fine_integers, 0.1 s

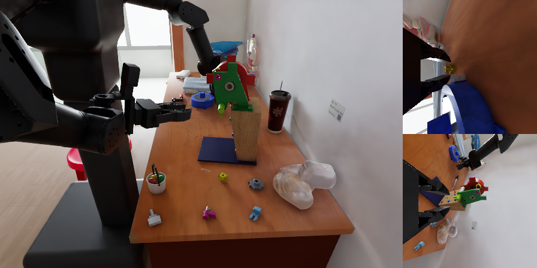R 283 -136 251, 84 50 -21, 52 -86 1, 34. L 459 556 27, 8 71 -70, -99 11 0, 38. Camera 307 -780 552, 3 86 -51, 100 -4 -1
28251,-13647,25064,-21331,-5987,-17263,3439,45899,55647,2704,-16443,18406,6888,3797

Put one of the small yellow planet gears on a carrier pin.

28256,-13651,25061,-21323,-5991,-17272,3486,45909,55609,2647,-16511,18314,6856,3254
